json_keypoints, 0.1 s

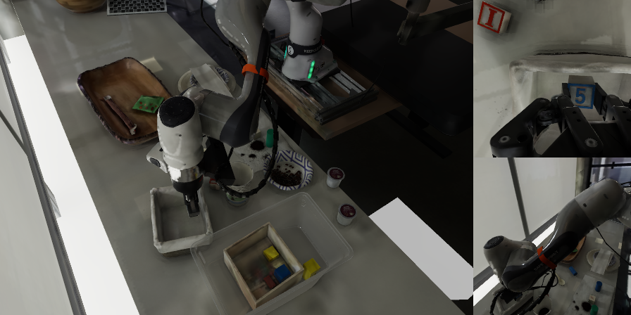R 645 378 80, 1 -1 -100, 28 96 -1, 32. Camera 805 874 871, -33 -56 -76, -86 51 0
{"arm": {"points": [644.1, 379.5, 200.1, 638.0, 352.9, 80.4, 652.6, 402.6, 79.9]}}

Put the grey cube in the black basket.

{"arm": {"points": [650.6, 383.6, 169.3, 647.6, 376.3, 49.1, 654.0, 395.4, 49.5]}}
